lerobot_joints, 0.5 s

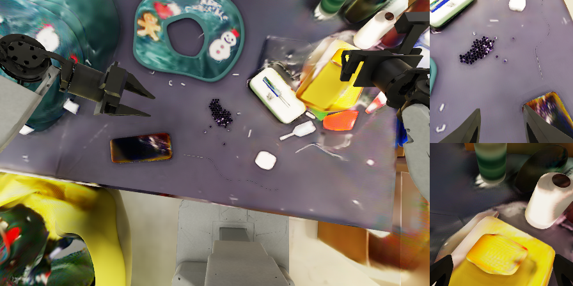R joints 1 -35 18 109 -52 -39 -31, 583 -263 106, 78 2 -63, 2 -100 0, 88. L joints 10 55 -27 -98 14 1 77, 451 226 123, -16 -75 -64, -98 21 0, 40. Camera 313 63 583, 12 3 -99, 2 -100 -3
{"right_j1.pos": 1.1, "right_j2.pos": -35.3, "right_j3.pos": 18.5, "right_j4.pos": 108.7, "right_j5.pos": -51.8, "right_j6.pos": -38.7, "right_j7.pos": -31.1, "right_grip.pos": 98, "left_j1.pos": 10.0, "left_j2.pos": 55.0, "left_j3.pos": -26.8, "left_j4.pos": -98.2, "left_j5.pos": 13.9, "left_j6.pos": 1.3, "left_j7.pos": 76.9, "left_grip.pos": 44}

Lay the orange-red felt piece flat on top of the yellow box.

{"right_j1.pos": 9.6, "right_j2.pos": -37.7, "right_j3.pos": 19.1, "right_j4.pos": 115.1, "right_j5.pos": -53.0, "right_j6.pos": -34.8, "right_j7.pos": -35.9, "right_grip.pos": 100, "left_j1.pos": 10.0, "left_j2.pos": 55.0, "left_j3.pos": -26.8, "left_j4.pos": -98.2, "left_j5.pos": 13.9, "left_j6.pos": 1.3, "left_j7.pos": 76.9, "left_grip.pos": 44}
